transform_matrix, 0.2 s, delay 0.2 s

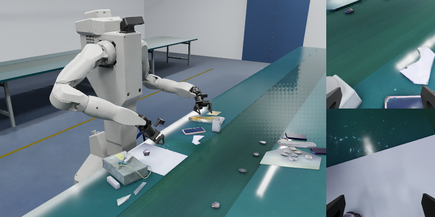R 432 -134 113, 11 63 -77, 96 -26 -8, 84. L 484 383 142, 69 -55 -46, -63 -78 -1, 89. Camera 1376 -1436 904, -54 77 -34, 82 57 0
right matrix: 0.251 0.962 0.108 0.432 0.727 -0.261 0.635 -0.134 0.639 -0.081 -0.765 0.113; gripper: 0.084
left matrix: 0.353 -0.630 0.692 0.484 -0.301 -0.776 -0.554 0.383 0.886 -0.012 -0.464 0.142; gripper: 0.089

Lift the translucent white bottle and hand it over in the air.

right matrix: 0.036 0.999 0.017 0.492 0.630 -0.035 0.776 -0.120 0.776 -0.017 -0.631 0.143; gripper: 0.085
left matrix: 0.271 -0.825 0.497 0.509 -0.437 -0.565 -0.700 0.450 0.858 -0.028 -0.514 0.139
